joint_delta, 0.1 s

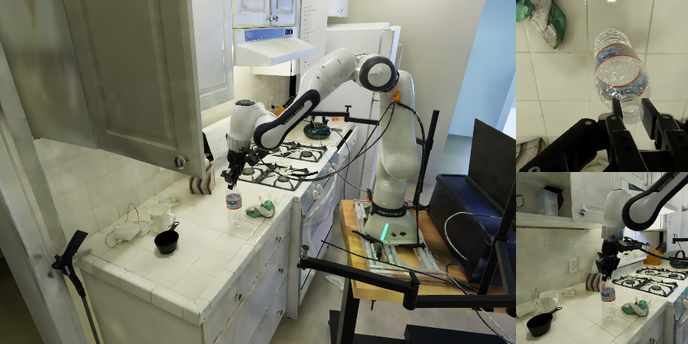R joints -2 10 8 -121 -9 141 30, 611 54 196, 19 -4 -98, 28 96 1, 25. Camera 339 1113 780, 14 -89 -43, -99 -16 0

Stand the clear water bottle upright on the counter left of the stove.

R504510495509483506522475
